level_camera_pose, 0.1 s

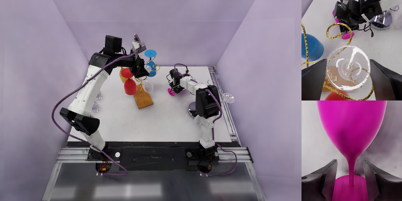R 192 814 594, 26 84 48, 62 24 -75, 46. L -32 484 488, 87 40 31, 35 -3 -94, 70. Camera 858, 0 86 51, 100 0 0
R548703399526584548562524425046 L492621372587540531535497406070

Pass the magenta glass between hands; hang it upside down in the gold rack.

R548703398525584548562525425000 L492621372587539531534497406058
